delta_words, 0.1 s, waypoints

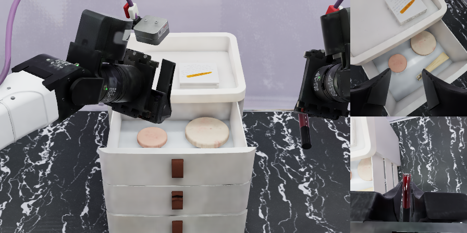R 228 458 637, -3 58 81, 98 18 -9, 15. L -37 459 644, 47 49 74, 86 -4 -52, 61. Camera 737, 0 60 80, 100 -1 0

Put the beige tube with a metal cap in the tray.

R right 1 away 1 tipright 1 close 7 L right 18 up 7 near 7 tipaway 6 cw 22 close 5
